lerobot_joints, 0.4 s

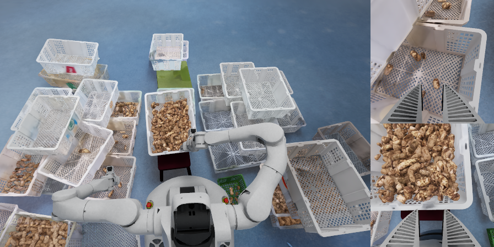R joints 64 -37 -128 -125 164 3 -47, 472 1 481, 31 22 -92, 4 -97 -22, 49. L joints -52 87 160 -103 -100 7 28, 368 536 236, 35 22 -91, 16 -97 -17, 41. Camera -90 25 1659, 54 -2 -84, -5 -100 0
{"right_j1.pos": 63.9, "right_j2.pos": -36.9, "right_j3.pos": -127.9, "right_j4.pos": -125.1, "right_j5.pos": 164.3, "right_j6.pos": 3.4, "right_j7.pos": -47.1, "right_grip.pos": 41, "left_j1.pos": -51.7, "left_j2.pos": 86.8, "left_j3.pos": 159.9, "left_j4.pos": -103.4, "left_j5.pos": -99.7, "left_j6.pos": 7.0, "left_j7.pos": 27.9, "left_grip.pos": 34}

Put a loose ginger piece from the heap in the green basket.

{"right_j1.pos": 57.2, "right_j2.pos": -29.8, "right_j3.pos": -121.8, "right_j4.pos": -116.6, "right_j5.pos": 165.3, "right_j6.pos": 3.9, "right_j7.pos": -48.7, "right_grip.pos": 43, "left_j1.pos": -51.7, "left_j2.pos": 86.8, "left_j3.pos": 159.9, "left_j4.pos": -103.4, "left_j5.pos": -99.7, "left_j6.pos": 7.0, "left_j7.pos": 27.9, "left_grip.pos": 36}
